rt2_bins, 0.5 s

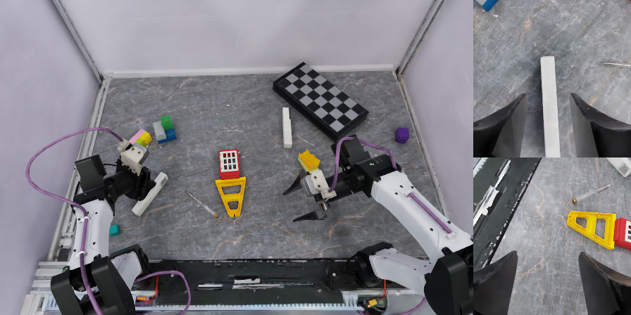R 138 -99 176, -23 90 -36, 93 31 20, 66. L 256 303 100, 69 -44 -58, -55 -84 -2, 43. Camera -164 13 955, 49 3 -87, 0 -100 -3

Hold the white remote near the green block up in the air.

0 128 128 128 128 128 128 57 109 138 110 128 129 127 120
